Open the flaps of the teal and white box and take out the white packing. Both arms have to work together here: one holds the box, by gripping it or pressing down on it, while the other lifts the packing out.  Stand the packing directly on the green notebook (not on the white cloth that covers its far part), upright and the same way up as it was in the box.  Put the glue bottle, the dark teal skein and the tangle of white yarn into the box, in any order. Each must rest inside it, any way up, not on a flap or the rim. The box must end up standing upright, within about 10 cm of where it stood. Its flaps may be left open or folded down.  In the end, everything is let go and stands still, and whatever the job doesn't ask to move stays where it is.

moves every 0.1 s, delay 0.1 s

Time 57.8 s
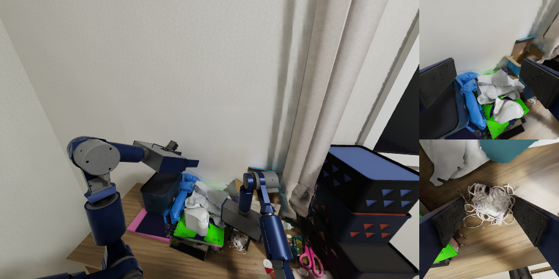C525 R530657337499600500584500446062e548615280 L480575366553550568579501438085e449604294 E500524

R500500500500500500490
R500500500500500500490
R500500500500500500490
R503485500
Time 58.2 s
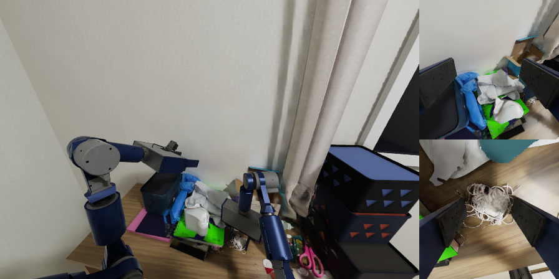C525 R530657337499600500584500446060e548615280 L480575366553550568579501438085e449604294 E500524

R506470499
R513466504503501498490
R518466507506502496490
R524467511508503494490
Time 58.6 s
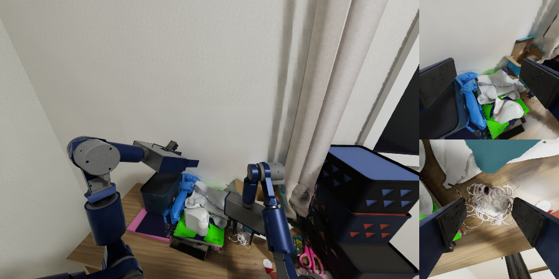C525 R534646338501600502583500444060e549612284 L480575366553550568579501438085e449604294 E500524

R527467515510504493490
R528468522510504493490
R527469526508504494490
R526470530508504494490
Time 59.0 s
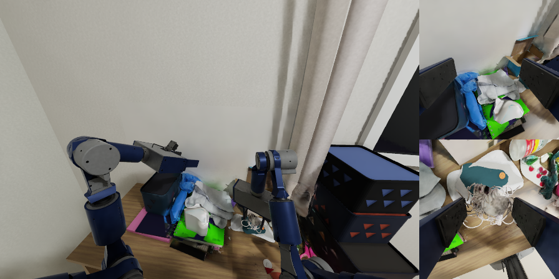C525 R545633345511598515580500440060e552609290 L480575366553550568579501438085e449604294 E500524

R524472532508503494490
R524472533508503494490
R524472533507503495490
R514484519504502497490
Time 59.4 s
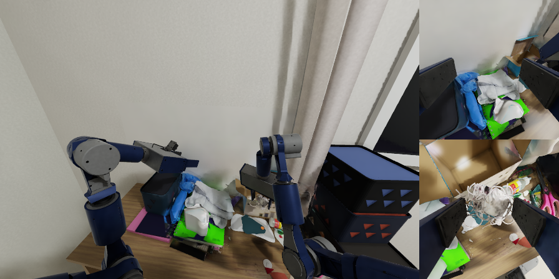C525 R555621358521595525577500436060e556602297 L480575366553550568579501438085e449604294 E500524

R504495505
hold
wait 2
R501502505
R502505509
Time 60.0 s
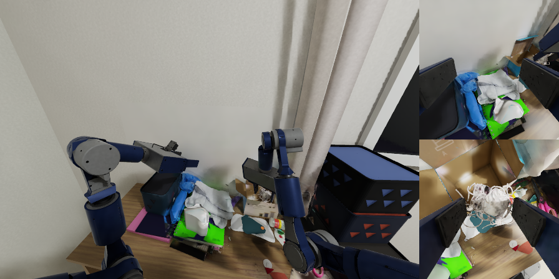C525 R558618362523594527576500435060e557600300 L480575366553550568579501438085e449604294 E500524

R503506511
R503505511
R503505511501501500490
R502505511
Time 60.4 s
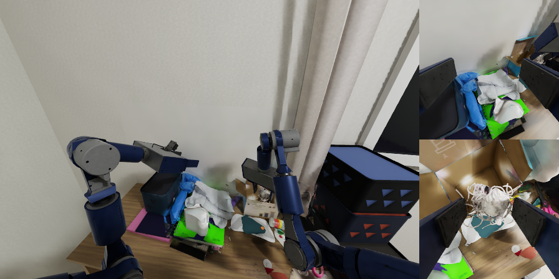C525 R559621366523594527576500435060e558599300 L480575366553550568579501438085e449604294 E500524

R502505511
R503505511
R503505511501501499490
R502506511
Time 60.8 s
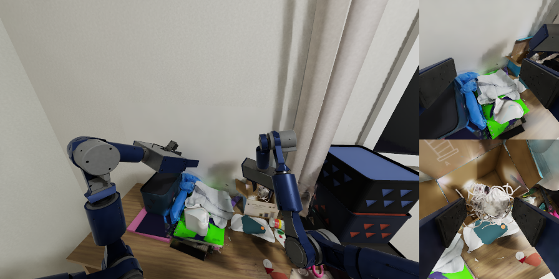C525 R560623371523593527576500435060e558599301 L480575366553550568579501438085e449604294 E500524

R502506511
R503506511
R503507510
R502508509
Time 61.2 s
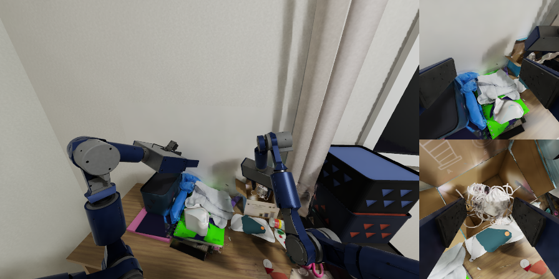C525 R561626376524593528576500434060e559598302 L480575366553550568579501438085e449604294 E500524

R501508506500501500490
R501508505499501500490
R501510504498501500490
R501511503
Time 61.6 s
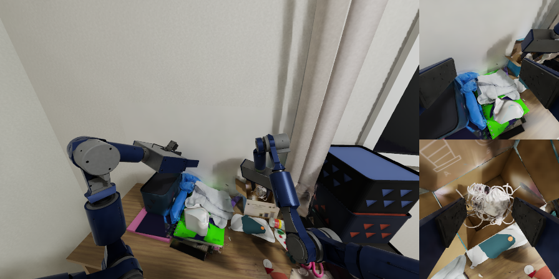C525 R561630378524593526575499434060e560598302 L480575366553550568579501438085e449604294 E500524

R500511502498500500490
R500512501497500500490
R501512501
R501512502499501501490
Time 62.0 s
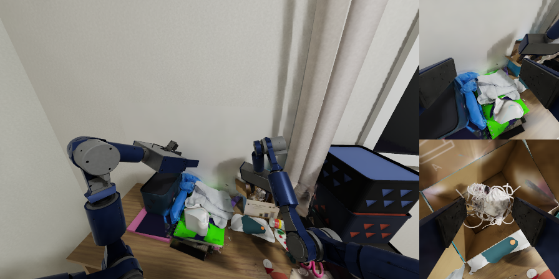C525 R562635379525594524575497434060e560598302 L480575366553550568579501438085e449604294 E500524

R500512502499502501490
R500512501498502501490
R500511501
R499510502
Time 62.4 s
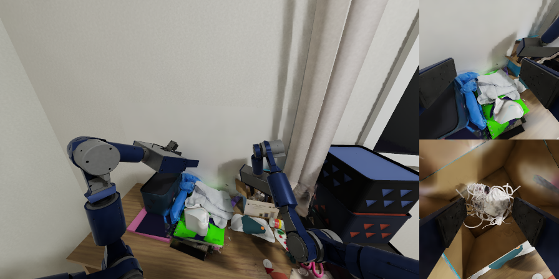C525 R562640380524595521573497432060e560598302 L480575366553550568579501438085e449604294 E500524

R498511502500500503490
R498511502500500505490
R499511502500499505490
R498511502501499505490
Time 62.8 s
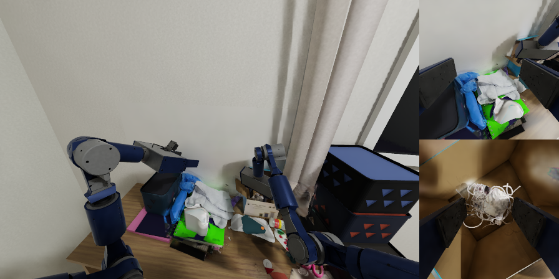C525 R561644380519596521573500432060e561600302 L480575366553550568579501438085e449604294 E500524

R498511502501499505490
R498510502500499505490
R498510502500500505490
R498510502501500505490
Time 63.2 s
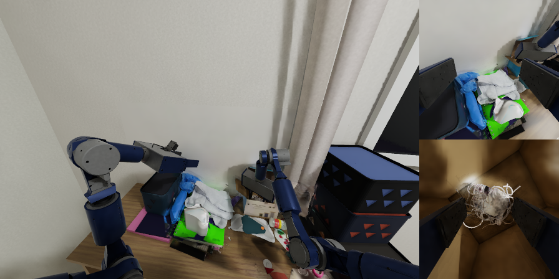C525 R560649381512597522574506433060e562603301 L480575366553550568579501438085e449604294 E500524

R499505501501499503514
R500501500500500501509
hold
hold
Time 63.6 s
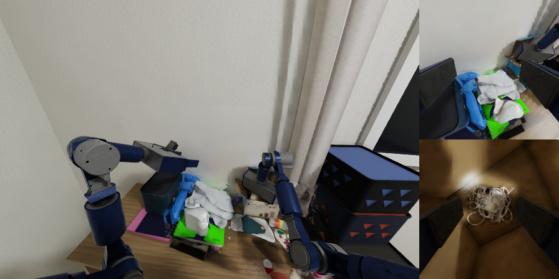C525 R560651382508597523574509433070e563604300 L480575366553550568579501438085e449604294 E500524

hold
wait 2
R503484497499501492500
R507469494498502484500
R503459494501500488500
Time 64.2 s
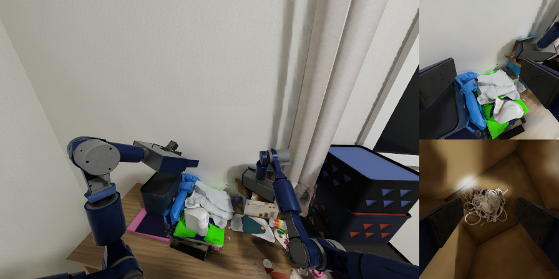C525 R561647381516596521573503432070e562602301 L480575366553550568579501438085e449604294 E500524

R501457494503498494500
R500457491505495497500
R500459487506493499500
R501464475504489500489
